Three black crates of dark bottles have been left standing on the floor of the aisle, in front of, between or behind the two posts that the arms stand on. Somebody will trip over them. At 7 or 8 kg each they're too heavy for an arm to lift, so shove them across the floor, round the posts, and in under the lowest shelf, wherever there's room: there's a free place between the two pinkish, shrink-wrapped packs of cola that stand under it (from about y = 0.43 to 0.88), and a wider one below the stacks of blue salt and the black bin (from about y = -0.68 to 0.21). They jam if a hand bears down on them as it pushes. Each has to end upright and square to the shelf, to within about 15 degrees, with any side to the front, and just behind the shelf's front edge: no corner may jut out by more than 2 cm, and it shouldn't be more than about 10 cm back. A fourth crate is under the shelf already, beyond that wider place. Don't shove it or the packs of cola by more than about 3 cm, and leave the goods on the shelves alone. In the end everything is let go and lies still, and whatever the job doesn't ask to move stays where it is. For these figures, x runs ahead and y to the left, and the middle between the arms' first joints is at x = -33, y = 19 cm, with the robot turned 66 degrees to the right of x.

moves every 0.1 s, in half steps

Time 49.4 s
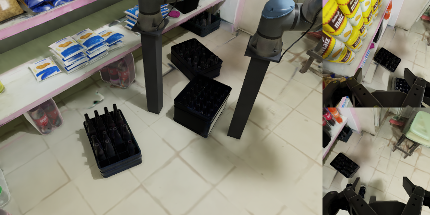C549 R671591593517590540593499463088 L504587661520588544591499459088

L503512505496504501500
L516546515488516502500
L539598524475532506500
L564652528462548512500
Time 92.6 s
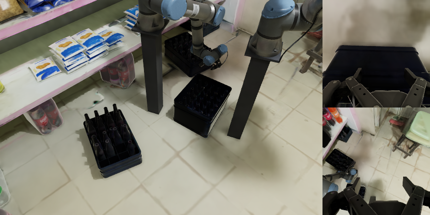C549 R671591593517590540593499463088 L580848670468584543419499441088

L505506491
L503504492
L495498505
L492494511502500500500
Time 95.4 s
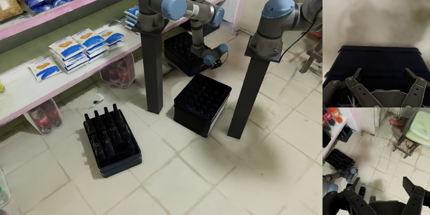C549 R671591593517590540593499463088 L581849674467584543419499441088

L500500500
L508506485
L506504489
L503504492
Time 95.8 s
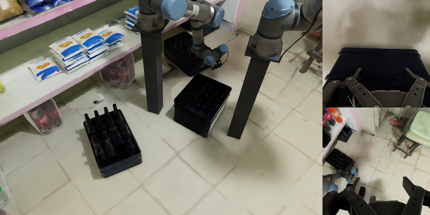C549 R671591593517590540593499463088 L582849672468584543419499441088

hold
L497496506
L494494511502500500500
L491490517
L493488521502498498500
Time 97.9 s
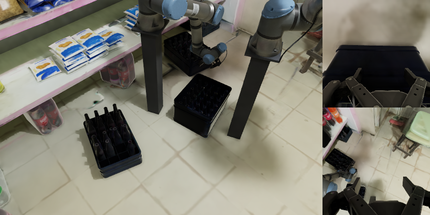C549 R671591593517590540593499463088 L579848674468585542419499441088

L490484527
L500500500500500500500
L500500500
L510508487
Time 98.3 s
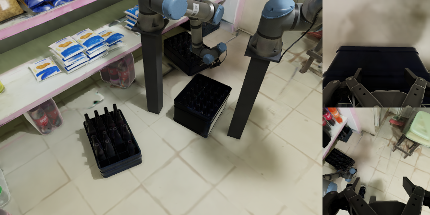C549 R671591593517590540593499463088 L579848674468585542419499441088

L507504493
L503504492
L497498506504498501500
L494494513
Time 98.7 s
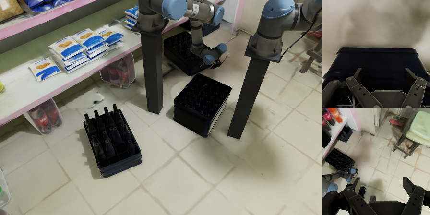C549 R671591593517590540593499463088 L580849674468584543419499441088

L491492517
L489490517
L493488517502498500500
L493486521
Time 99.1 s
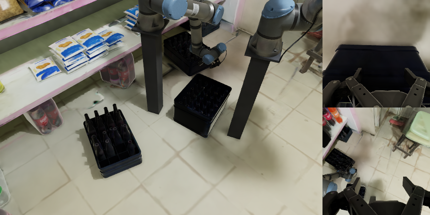C549 R671591593517590540593499463088 L578848675467584543420499441088

L490486525
L487482530
L500500500500500500500
L500500500
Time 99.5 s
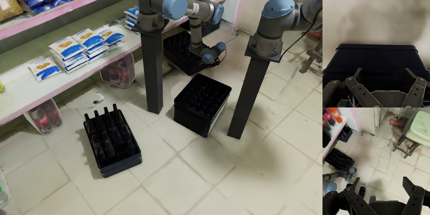C549 R671591593517590540593499463088 L578847675467584543420499441088

L511506479
L505504491
hold
hold
L509508505
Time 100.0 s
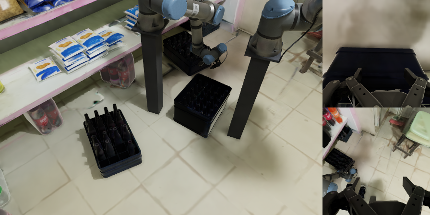C549 R671591593517590540593499463088 L579848673467584543420499440088

L517514509502502500500
L519516509
L507506509
L496496512
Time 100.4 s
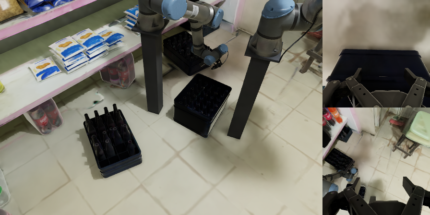C549 R671591593517590540593499463088 L581850675467584544419499441088

L490492515
L491490517500498498500
L493490519
L493488519500496500500
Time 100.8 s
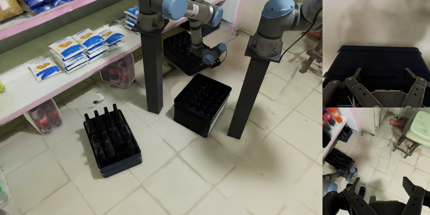C549 R671591593517590540593499463088 L579849677467584543420500440088

L493488519
L491486521
L492488523
L490486525
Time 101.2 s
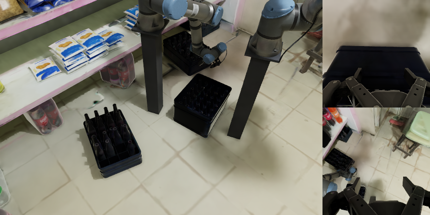C549 R671591593517590540593499463088 L579849677467584542420498440088

L500500500500500500500
L500500500
L510506485
L510504489
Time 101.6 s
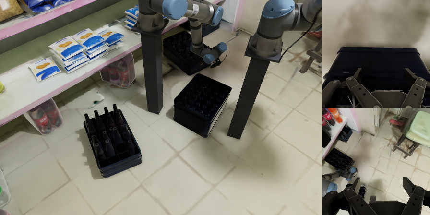C549 R671591593517590540593499463088 L580849676467584542420498440088

L500500498502498498500
L494494511
L489492517
L491490519502498500500
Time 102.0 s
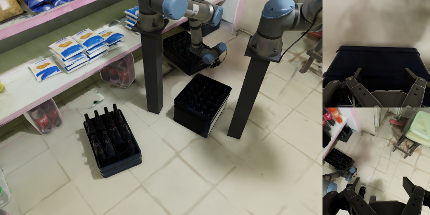C549 R671591593517590540593499463088 L579849677467584543420499439088

L493488519
L493488519
L490486523
L487484528502496498500
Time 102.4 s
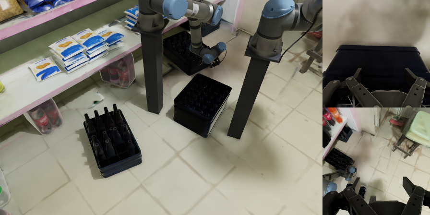C549 R671591593517590540593499463088 L578848677467584542420499440088

L485484528
L500500500500500500500
L500500500
L515508480
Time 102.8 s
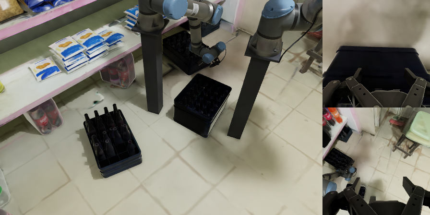C549 R671591593517590540593499463088 L578848677467585542420499439088

L510506487
L503504494
L497498506502500500500
L492494511
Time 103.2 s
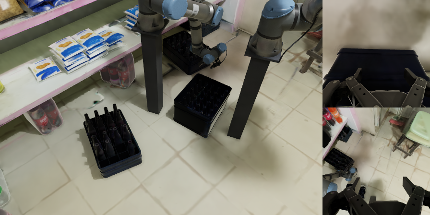C549 R671591593517590540593499463088 L579849676467584542420499440088

L490492515
L488492514502498500500
L493488519
L493488519
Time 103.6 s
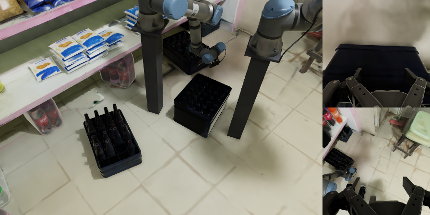C549 R671591593517590540593499463088 L577848678467584543421500439088

L493488519
L490486523500498500500
L490486523
L500500500500500500500
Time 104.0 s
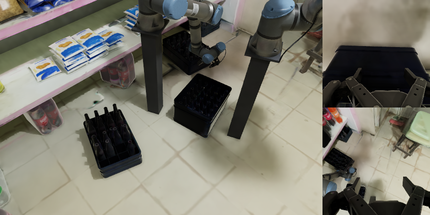C549 R671591593517590540593499463088 L577848678467584542420499439088

L500500500
L506504485
L510508487
L505504491
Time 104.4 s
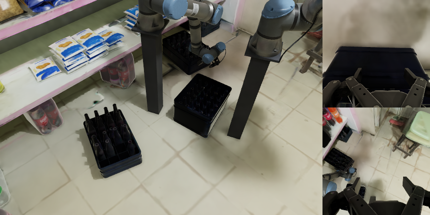C549 R671591593517590540593499463088 L577848677467584543420499440088

L505504495
L510506504
L519514509502500500500
L521516509
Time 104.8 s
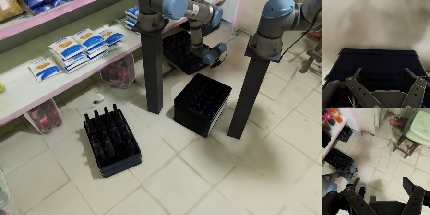C549 R671591593517590540593499463088 L580850677467584543420500440088

L506506511
L494496511
L490492515500498500500
L493488519
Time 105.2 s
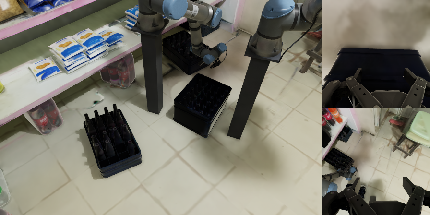C549 R671591593517590540593499463088 L579850679467584543421500439088

L493488519
L493488519500498500500
L493488519
L491488521
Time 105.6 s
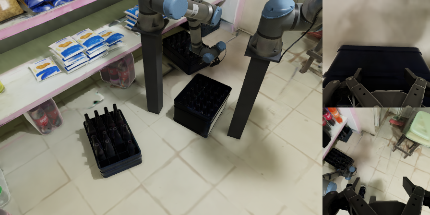C549 R671591593517590540593499463088 L578849680467584542421499439088

L491488521502496500500
L490486525
L500500500500500500500
L500500500
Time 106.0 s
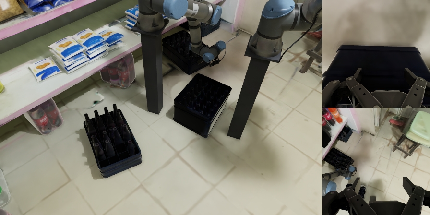C549 R671591593517590540593499463088 L578849681466584542421499438088

L508504489
L511508483
L505504491
L500500498502498498500
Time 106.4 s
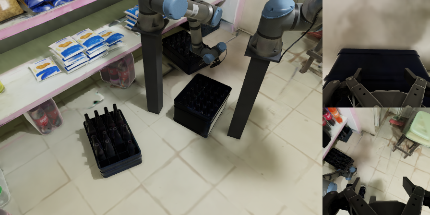C549 R671591593517590540593499463088 L579850679466584542421499439088

L493494509
L491490517
L491488519
L493488519
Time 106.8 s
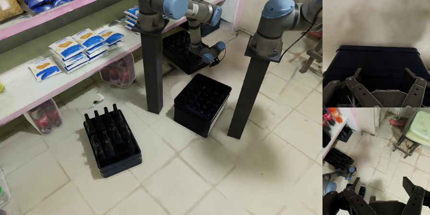C549 R671591593517590540593499463088 L577849680466584542421500438088

L493488519500498500500
L491488521
L488486524
L488486526
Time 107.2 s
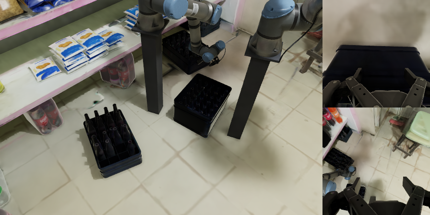C549 R671591593517590540593499463088 L577848681467585541421499438088

L485484528504496501500
L500500500500500500500
L500500500
L512504488
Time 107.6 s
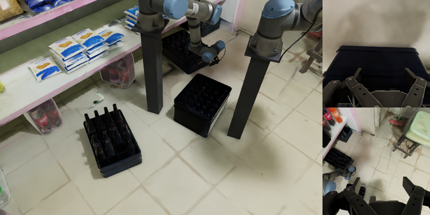C549 R671591593517590540593499463088 L577848681466585541421499438088

L505500493
L497496504502498500500
L492494511504498501500
L491490517
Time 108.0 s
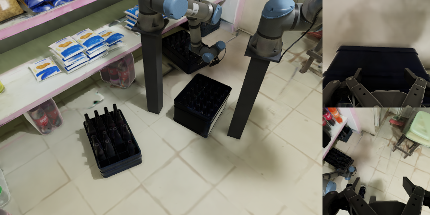C549 R671591593517590540593499463088 L577848681466584542422500438088

L491490519
L491492517
L493488519
L488486524502496500500
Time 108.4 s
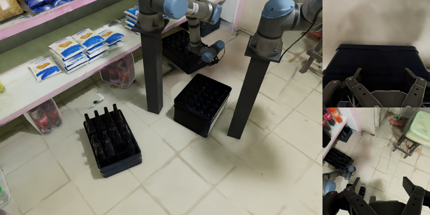C549 R671591593517590540593499463088 L576848681466584542421499438088

L500500500500500500500
L500500500
L509504493
L503502494
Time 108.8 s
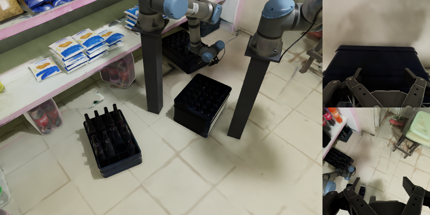C549 R671591593517590540593499463088 L576848681466584542421499439088

L503504494
hold
L509508505502498500500
L517514509
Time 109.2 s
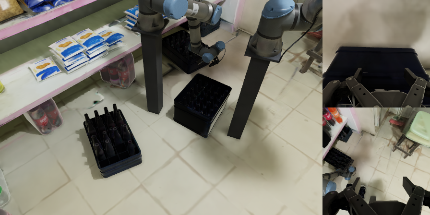C549 R671591593517590540593499463088 L577849681466584542421499438088

L519516511504500499500
L505506509
L496498512502500500500
L490492515
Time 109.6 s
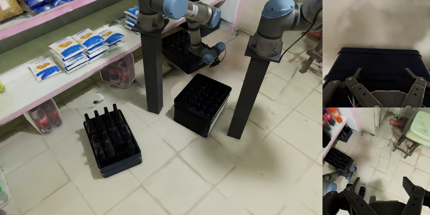C549 R671591593517590540593499463088 L578850682466584543421500438088

L491488519500498500500
L491486519
L493488519500498500500
L490486523
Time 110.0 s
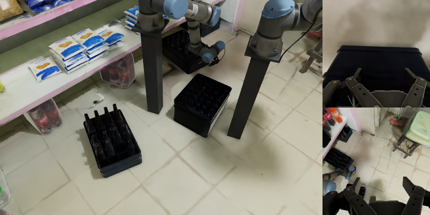C549 R671591593517590540593499463088 L577850683466584542421500438088

L487484528502494500500
L500500500500500500500
L500500500
L505502491
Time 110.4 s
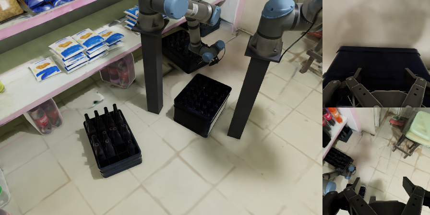C549 R671591593517590540593499463088 L577849683466584542422499438088

L503500494
hold
L497496506
L492494511502498498500
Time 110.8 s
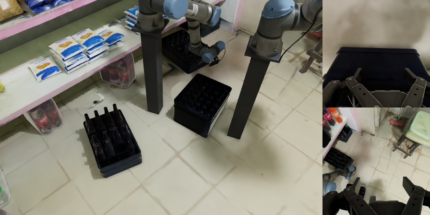C549 R671591593517590540593499463088 L576849683466584542421499438088

L489490517
L491488519
L493488519
L490486523502496500500
